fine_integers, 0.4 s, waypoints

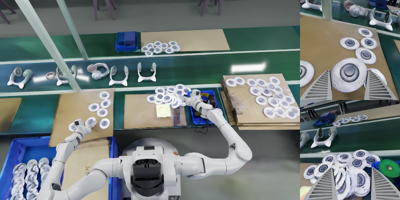R 630 -303 156, 76 24 -60, 15 -97 -20, 90. L 444 472 79, 72 -1 -69, 14 -98 16, 90. Camera -194 -31 1414, 53 1 -85, -2 -100 -3
63001,-30252,15563,-26042,-740,-12564,8967,44387,47154,7862,27907,3025,11827,8970

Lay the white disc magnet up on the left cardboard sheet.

65292,-35568,14272,-28101,580,-11580,8766,44565,49260,4891,29245,2497,12488,8711
